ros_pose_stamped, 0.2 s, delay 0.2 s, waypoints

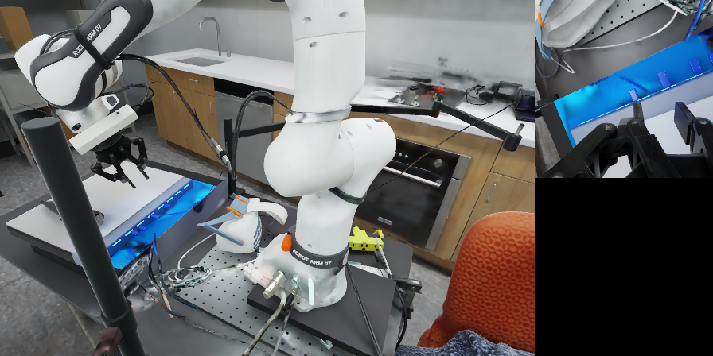R 471 55 228, -30 -24 -92, 34 88 -34, 35. Camera -124 478 634, 40 -75 -53, -88 -47 0
pose: {position: {x: 0.4710, y: 0.0551, z: 0.2279}, orientation: {x: -0.196, y: -0.961, z: 0.152, w: 0.123}}
gripper: {position: 0.0346}

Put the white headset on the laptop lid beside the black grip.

pose: {position: {x: 0.4409, y: 0.0375, z: 0.2188}, orientation: {x: -0.238, y: -0.938, z: 0.213, w: 0.137}}
gripper: {position: 0.0339}
